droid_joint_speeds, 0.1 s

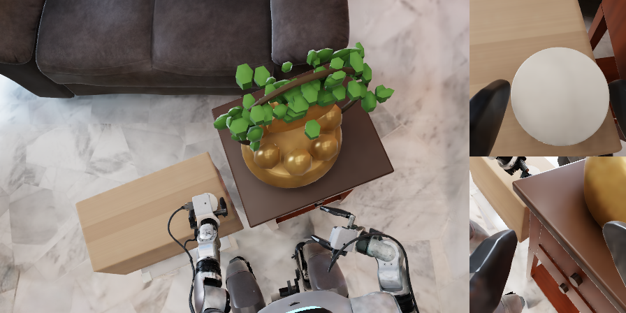R joints 29 -16 -15 -41 -5 12 64, 197 -125 847, 65 64 -42, 76 -57 30, 66. L joints -28 15 -26 56 -33 11 4, 363 146 652, 70 -7 -71, -9 -100 1, 77. Camera 135 14 1859, 27 1 -96, -29 -95 -9

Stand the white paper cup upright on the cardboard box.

[0.00, 0.00, 0.00, 0.00, 0.00, 0.00, 0.00, 0.15, 0.85, 0.65, 0.10, -2.34, -0.33, 1.15, 0.68, 0.00]
